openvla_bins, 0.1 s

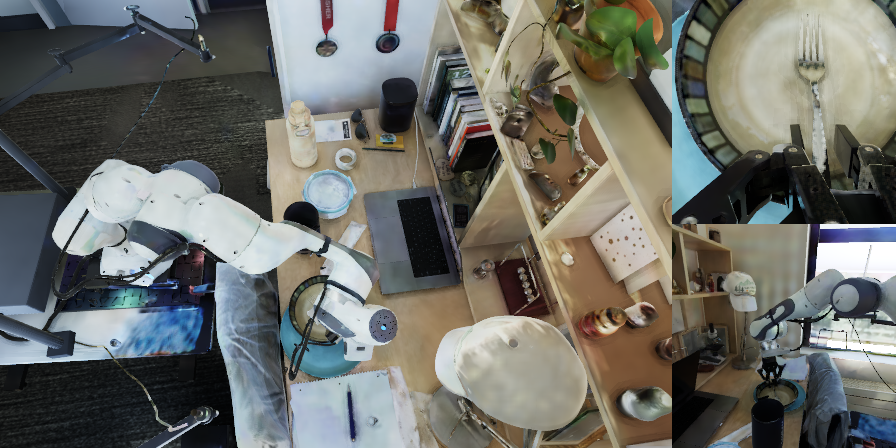R 5 272 1216, -28 18 94, 71 -62 33, 30. Camera 1273, 0 -46 -89

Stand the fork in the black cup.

128 128 128 129 127 129 0
